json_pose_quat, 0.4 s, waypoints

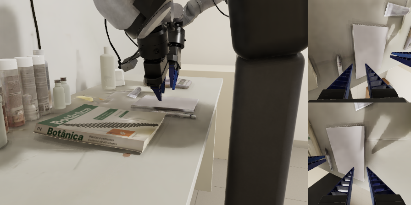R 235 -286 52, -1 42 -91, 2 -91 -42, 37. L 235 -125 54, 4 -43 -90, 2 -90 43, 38. Camera 15 656 244, 29 -92 -26, -95 -30 0
{"right": {"position": [0.235, -0.286, 0.052], "rotation": [0.214, -0.977, -0.009, 0.002], "gripper": 0.037}, "left": {"position": [0.235, -0.125, 0.054], "rotation": [0.222, 0.975, 0.013, 0.020], "gripper": 0.038}}

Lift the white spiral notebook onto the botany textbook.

{"right": {"position": [0.235, -0.285, 0.046], "gripper": 0.038}, "left": {"position": [0.233, -0.126, 0.047], "rotation": [0.221, 0.975, 0.010, 0.019]}}
